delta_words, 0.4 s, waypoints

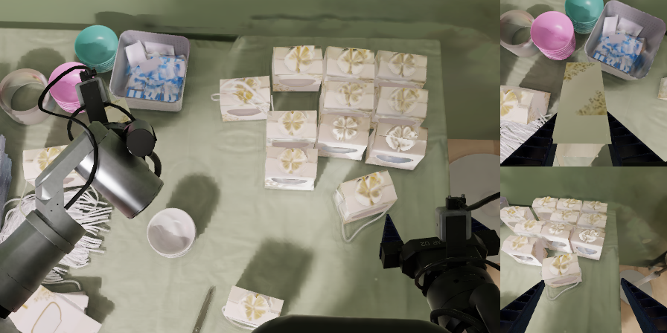R 264 987 209, -11 58 80, 99 1 12, 103. L -221 1045 355, -17 86 49, 94 0 33, 53. Camera 1172, 0 96 28, 100 0 0

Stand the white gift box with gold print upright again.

L left 1 up 5 away 1 tipnear 11 ccw 11 tipright 5 close 4
